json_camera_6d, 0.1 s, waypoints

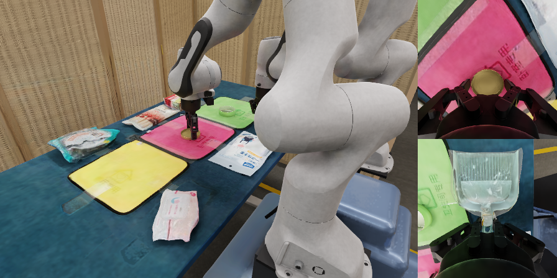R 221 -73 1089, -1 87 50, 69 36 -63, 23. L -69 -26 1049, -1 86 51, 24 50 -83, 85. Camera 520, 0 -86 -50
{"right": {"position": [0.221, -0.073, 1.089], "rotation": [0.727, -0.336, 0.599, 0.687, 0.365, -0.629], "gripper": 0.023}, "left": {"position": [-0.069, -0.026, 1.049], "rotation": [0.970, -0.118, 0.213, 0.244, 0.497, -0.833], "gripper": 0.085}}

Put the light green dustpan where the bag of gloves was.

{"right": {"position": [0.219, -0.127, 1.070], "rotation": [0.717, -0.356, 0.599, 0.697, 0.366, -0.617], "gripper": 0.000}, "left": {"position": [-0.053, -0.062, 1.011], "rotation": [0.988, -0.077, 0.137, 0.157, 0.496, -0.854], "gripper": 0.085}}
